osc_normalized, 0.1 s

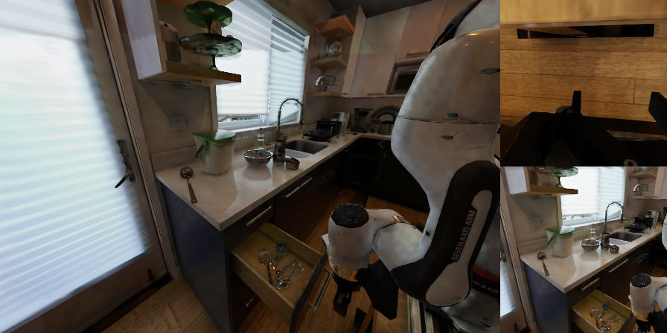R 213 158 -180, -14 -20 -97, 2 98 -20, 70. Camera 234 582 377, 62 -69 -37, -74 -67 1

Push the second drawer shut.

[0.026, -0.002, -0.052, -0.004, 0.002, 0.004, -0.59]
